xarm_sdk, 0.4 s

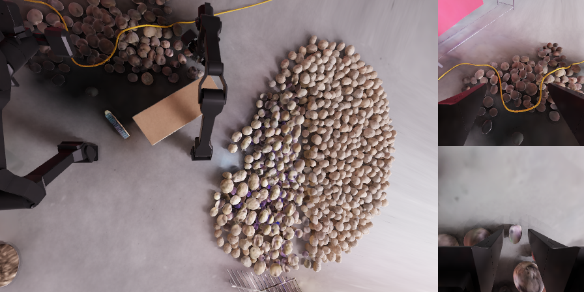R 427 -226 21, -4 1 -100, -69 -72 2, 34. L 353 225 279, 75 -1 -66, -1 -100 0, 86. Camera 70 -123 861, -4 -23 -97, 1 -97 23
right.set_servo_cartesian([426.9, -226.3, 20.7, 178.8, 1.8, -43.6])
right.set_gripper_position(341)
left.set_servo_cartesian([353.0, 225.3, 279.3, 179.9, -48.9, -0.4])
left.set_gripper_position(850)

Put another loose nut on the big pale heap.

right.set_servo_cartesian([427.0, -226.3, 17.1, 178.8, 1.8, -44.7])
left.set_servo_cartesian([353.1, 225.2, 279.5, 179.9, -48.9, -0.5])
